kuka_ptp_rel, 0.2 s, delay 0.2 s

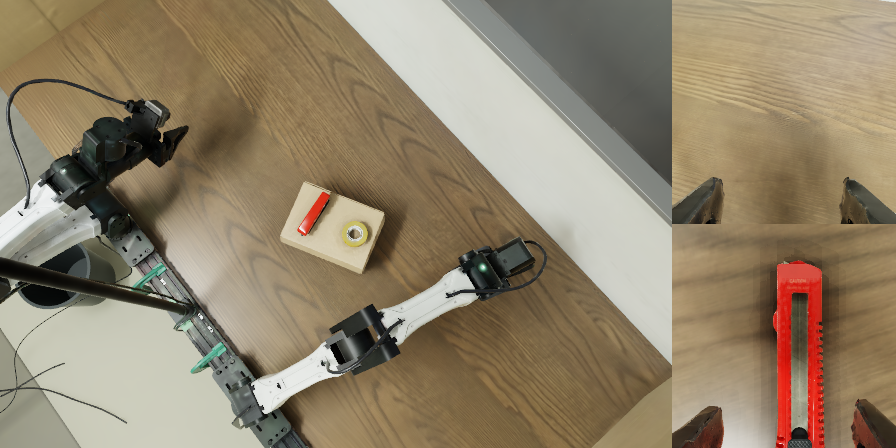R joints -11 149 137 -55 2 4, 581 -375 58, 36 -10 -93, -27 -96 0, 50. L joints 5 27 23 -24 -5 -3, 246 293 193, 86 18 -47, 21 -98 0, 44. Camera 215 -277 1225, 15 17 -97, 77 -64 0

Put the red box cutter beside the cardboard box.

R: PTP_REL {A1 -0.08, A2 -0.17, A3 -0.44, A4 0.42, A5 -0.39, A6 -0.34}
R: GRIP(49.0)
